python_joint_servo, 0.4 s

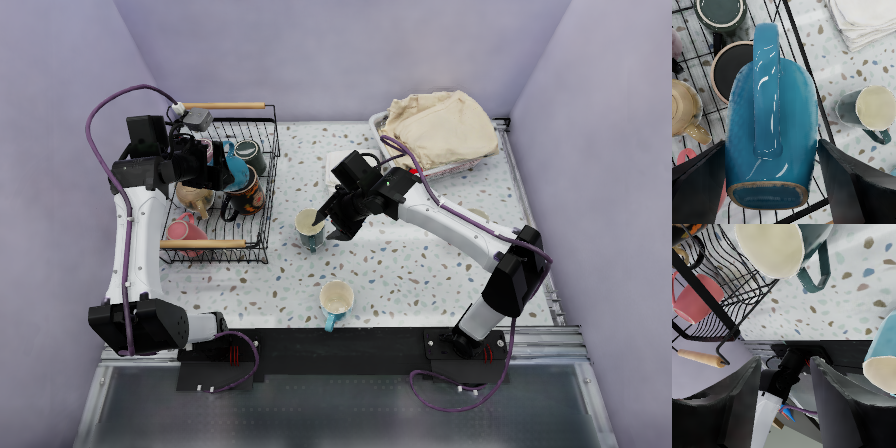R joints 49 93 86 -52 -6 86, 227 38 204, 25 46 -85, -52 -68 -52, 43. L joints 7 75 84 -54 24 12, 330 283 278, 68 -32 -66, -31 -94 14, 70. Camera -183 2 957, 49 1 -87, -1 -100 -1
right.servo_j([0.849, 1.620, 1.494, -0.900, -0.108, 1.508])
right.gripper.move(0.043)
left.servo_j([0.126, 1.312, 1.459, -0.944, 0.420, 0.210])
left.gripper.move(0.070)

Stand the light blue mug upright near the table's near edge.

right.servo_j([0.999, 1.759, 1.655, -1.250, -0.004, 1.673])
right.gripper.move(0.042)
left.servo_j([0.062, 1.428, 1.634, -1.280, 0.172, 0.207])
left.gripper.move(0.030)
